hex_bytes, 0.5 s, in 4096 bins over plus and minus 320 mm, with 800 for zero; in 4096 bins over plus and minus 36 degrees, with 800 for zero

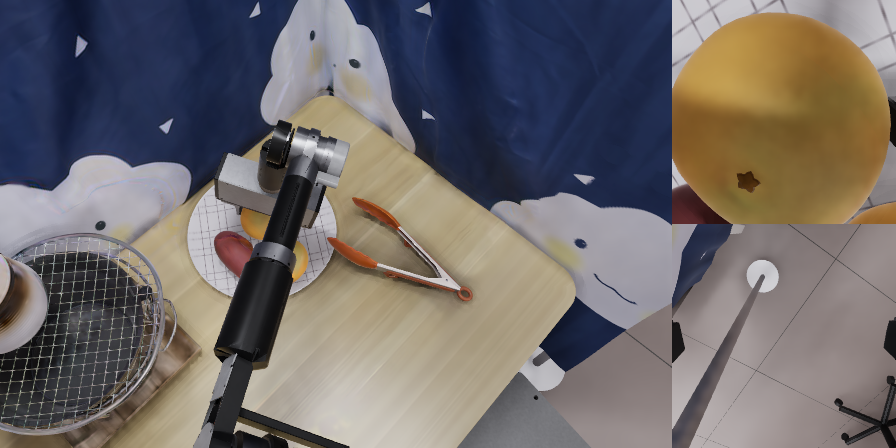R 429 611 522, 5 100 -3, 19 2 98, 82. L -120 832 439, -18 97 17, 95 22 -23, 79. Camera 868, 0 89 46, 100 0 0

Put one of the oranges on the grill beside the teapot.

8008008008008008000038027F8801807807801532
